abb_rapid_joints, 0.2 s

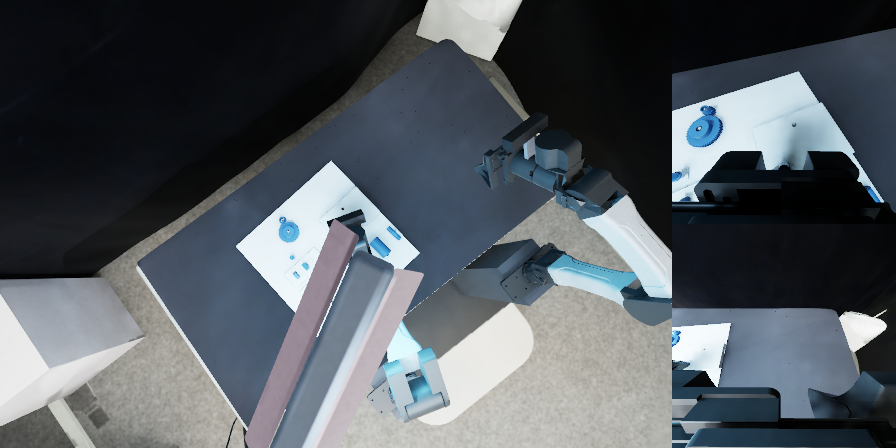R joints -1 72 71 -42 1 0, 332 -256 231, 74 -2 -67, -2 -100 0, 74. L joints -18 105 60 0 0 0, 421 111 35, 66 -21 -72, -31 -95 -1, 13. Camera 355 200 1075, 10 -8 -99, -62 -78 0
T_ROB_R: MoveAbsJ [-0.8,71.6,71.5,-42.3,0.6,0.3], vmax, fine, tool0;
T_ROB_R: g_MoveTo 74.0;
T_ROB_L: MoveAbsJ [-18.3,105.3,59.8,-0.4,-0.3,0.0], vmax, fine, tool0;
T_ROB_L: g_MoveTo 13.1;

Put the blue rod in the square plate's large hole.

T_ROB_L: MoveAbsJ [-18.2,102.0,61.7,-5.2,-0.2,-0.5], vmax, fine, tool0;
T_ROB_L: g_MoveTo 0.0;
